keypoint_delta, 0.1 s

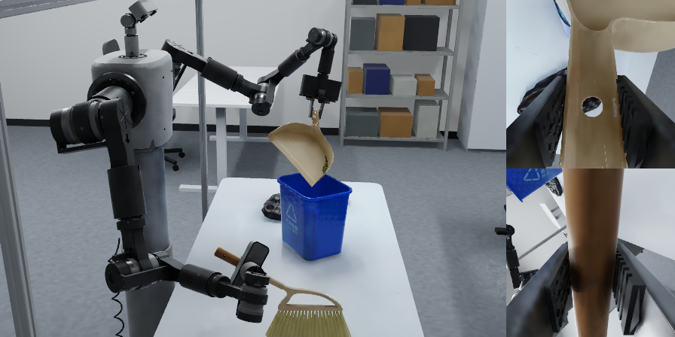R -29 774 1364, -13 40 91, -47 78 -41, 24. L 233 555 2110, -19 95 -23, -97 -23 -13, 29. Camera 991, 0 34 94, 100 0 0

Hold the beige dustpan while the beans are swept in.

R500500500488519490511481510 L485480468531515529512501521
